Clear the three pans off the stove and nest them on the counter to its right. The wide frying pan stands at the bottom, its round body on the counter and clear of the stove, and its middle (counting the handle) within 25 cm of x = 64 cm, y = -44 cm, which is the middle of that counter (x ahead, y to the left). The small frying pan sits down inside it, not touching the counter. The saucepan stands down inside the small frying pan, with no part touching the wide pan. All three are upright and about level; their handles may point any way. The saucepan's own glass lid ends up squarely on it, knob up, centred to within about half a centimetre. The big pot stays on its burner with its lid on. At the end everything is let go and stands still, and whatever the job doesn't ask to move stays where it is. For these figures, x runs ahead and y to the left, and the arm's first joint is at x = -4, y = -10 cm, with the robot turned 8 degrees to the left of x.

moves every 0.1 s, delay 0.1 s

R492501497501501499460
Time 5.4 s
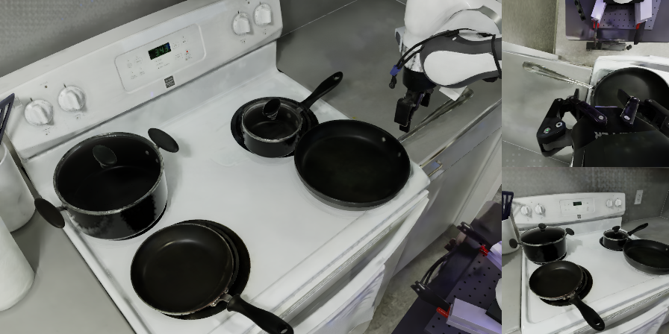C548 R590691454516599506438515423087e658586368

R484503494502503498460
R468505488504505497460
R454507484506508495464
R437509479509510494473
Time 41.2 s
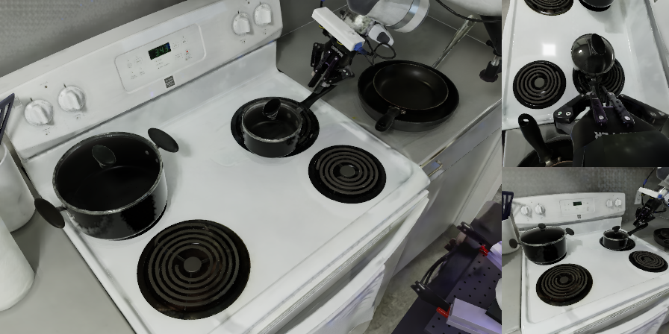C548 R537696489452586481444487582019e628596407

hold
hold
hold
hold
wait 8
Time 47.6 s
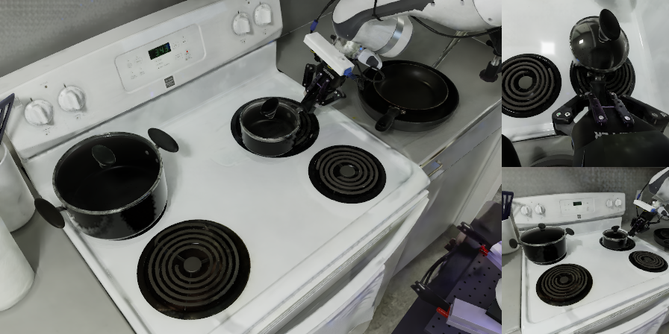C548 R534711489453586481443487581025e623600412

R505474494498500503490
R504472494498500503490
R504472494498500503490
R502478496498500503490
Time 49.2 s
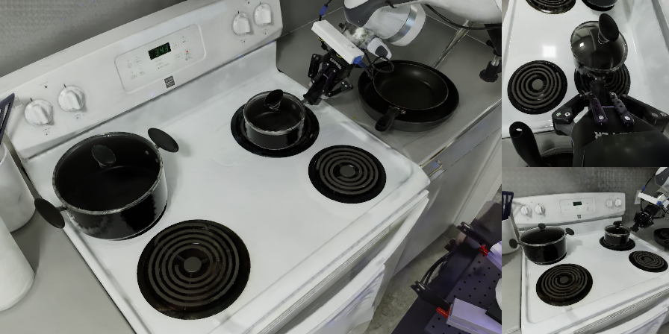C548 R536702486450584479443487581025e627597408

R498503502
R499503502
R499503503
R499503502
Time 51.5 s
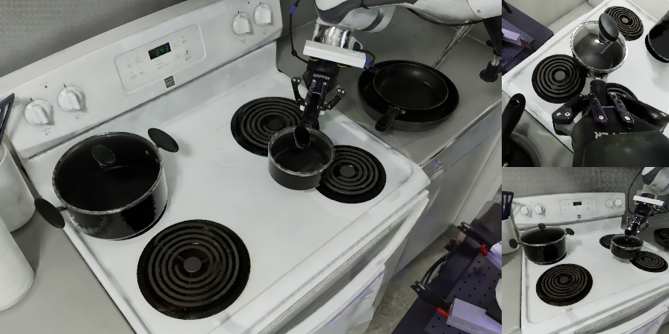C548 R533701464486583445401486504025e619605416

R513476482500455500490
R518470487500455500490
R522466492500455500490
R527467500500455500490
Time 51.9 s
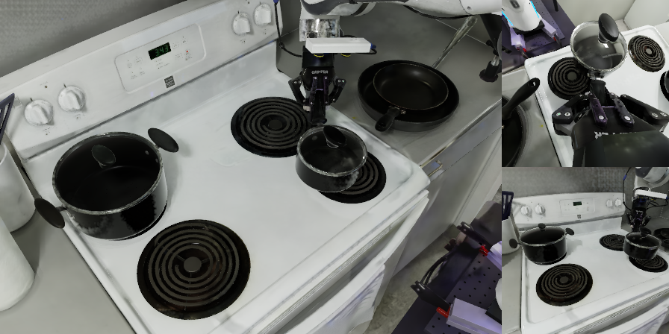C548 R537693459507583444407486467025e616607417

R530469506500455499490
R533474515500455499490
R535478521500454499490
R538484529500454499490
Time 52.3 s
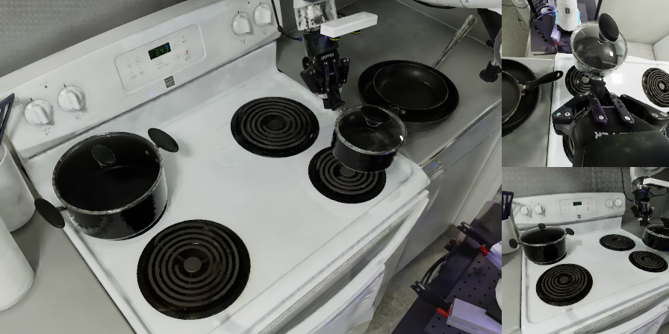C548 R547682461529583453429486431025e614607416

R541489535499454498490
R542497541499454498490
R543504544499454498490
R544512547499454497490
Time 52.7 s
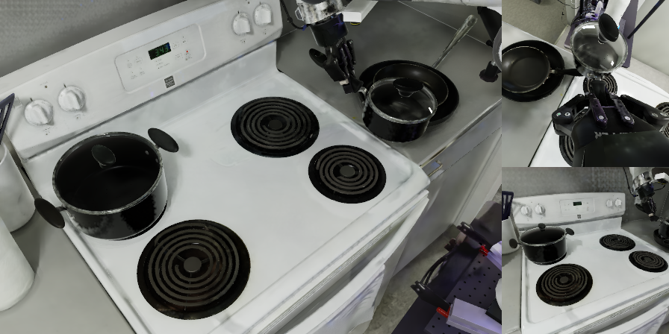C548 R560680475547584472469486406025e614608416

R544519549499453498490
R545526551500453499490
R547529551500453499490
R545527546501456498490
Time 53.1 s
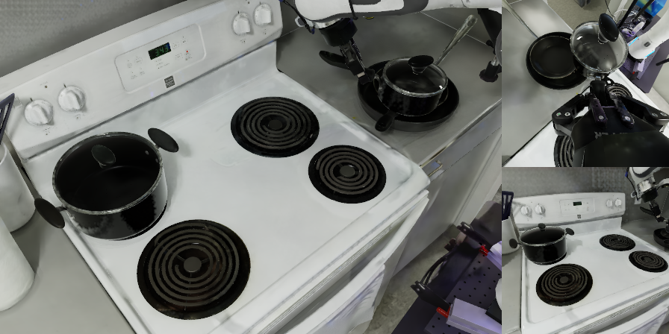C548 R569687489554584490504486401025e616606416

R543525540501459498490
R536525531501465498490
R530526524501470498490
R522526514501477498490
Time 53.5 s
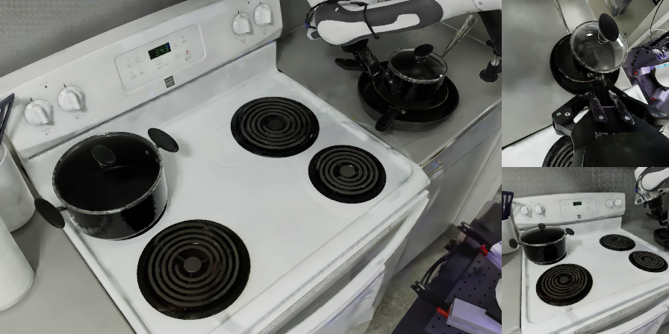C548 R580697502554584507535486407025e621603416

R516526508501481498490
R511524504501486498490
R508521502502488498490
R506517502502490498490
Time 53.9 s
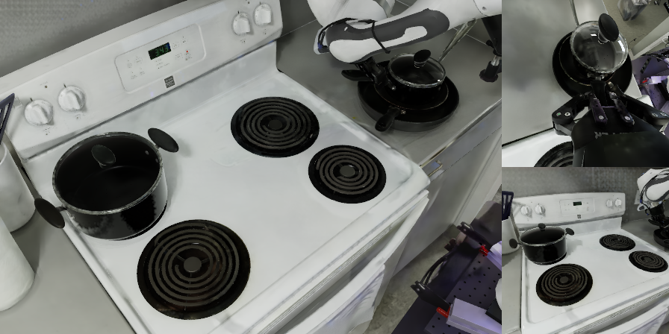C548 R582705503553584511541485410025e622603416

R505515503502491498490
R504513504502492498490
R503513505502492498490
R502512505502493498490
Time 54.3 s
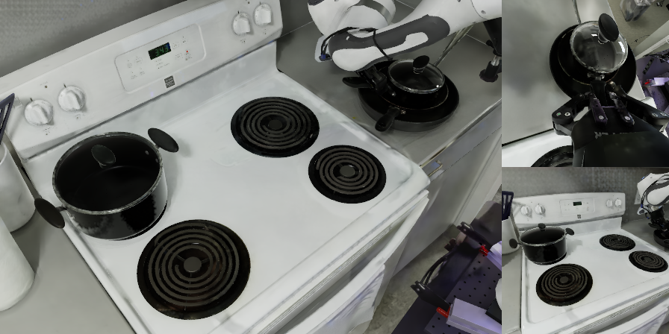C548 R582709503553584511543485411025e622603416

R502511505502493498490
R502507505503493498490
R502505504503494498490
R502504504503494498490
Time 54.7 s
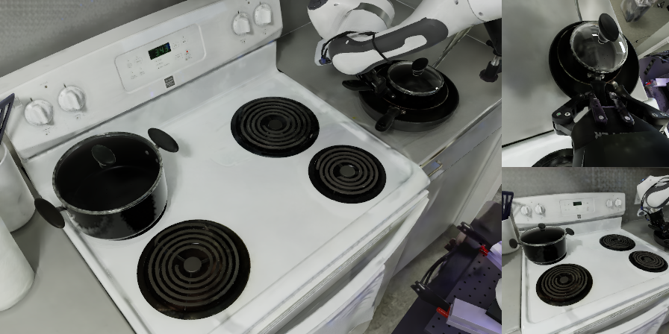C548 R583710503553584511543485411025e622604417

R501504504503494498490
R501504504503494498490
R501504504503494498490
R501503502502495499490
R500502500501496499490
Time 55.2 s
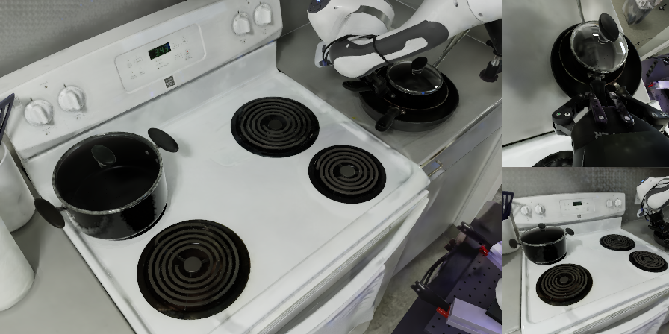C548 R583711504554583515546486412025e621604417

hold
hold
R500499498
R501499498
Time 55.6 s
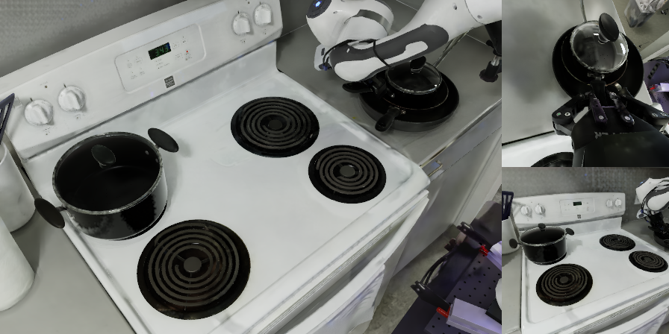C548 R583712504554582517547486413025e621604416

hold
hold
hold
hold
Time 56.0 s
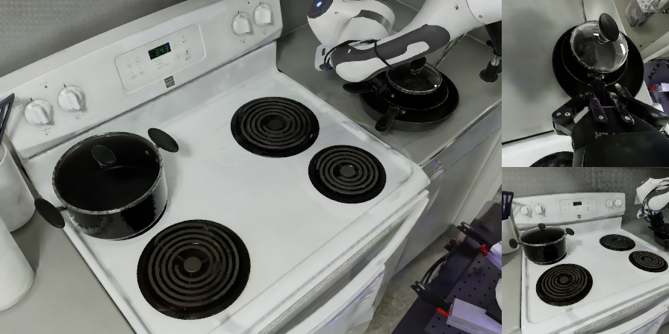C548 R583711504554583517548487413025e621603416

hold
R500499500499500500525
R500499500499501500525
R496493500499501500525
R494488499499501500518
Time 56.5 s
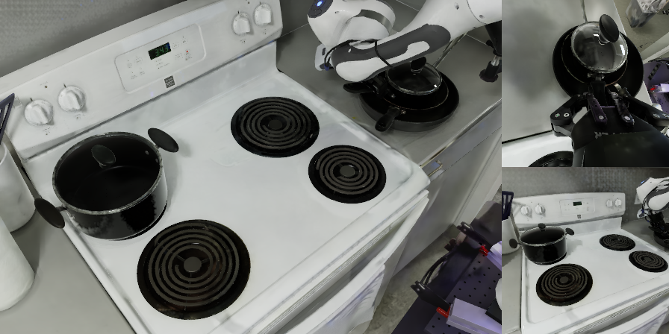C548 R583710504554583517548487413041e622603415

R487478496499501500509
R480469493
R470462482
R464459473
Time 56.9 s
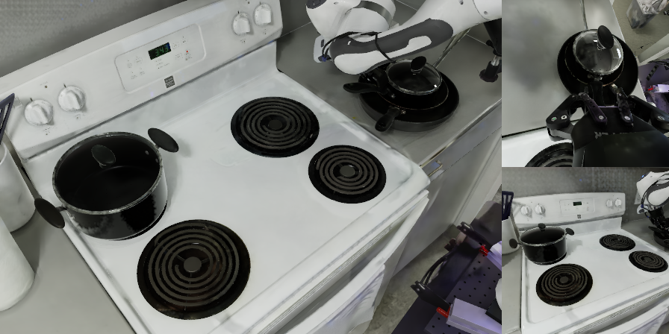C548 R579702503553583519549488414050e622601412

R462467464498502500500
R464476459498502500500
R470485461498503500500
R475491465498504499500
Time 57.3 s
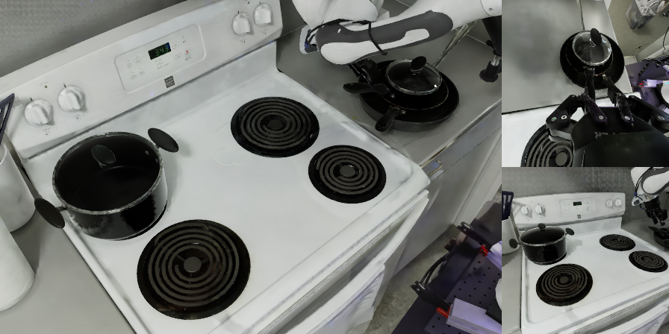C548 R568690491553583519551487415050e621599407

R481496474499504499500
R485498480499505500500
R490501488499505500500
R494503493499505500500
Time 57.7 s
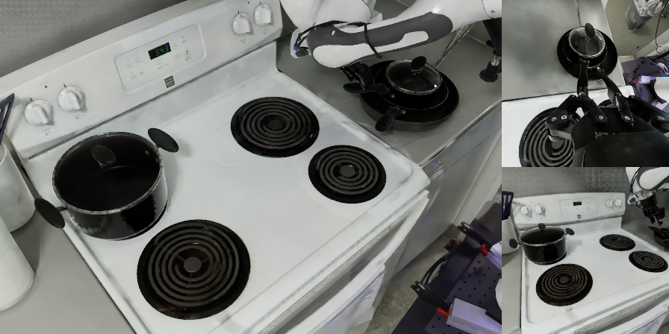C548 R565688486553583519551486415050e620598405

R496504496500505500500
R496504497500505500500
R496504497500505500500
R496504497500504500500
